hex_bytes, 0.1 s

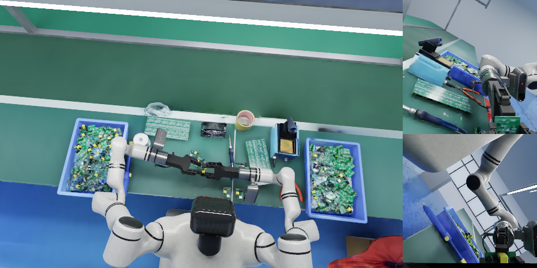R 26 1000 169, -100 1 9, 4 -86 50, 46. L 1 996 177, 95 23 -22, -8 -50 -86, 35. Camera 1166, 1 95 31, 100 -1 0

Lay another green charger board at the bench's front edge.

7FE7FB7FE800800800FFF800800800800800800FFF
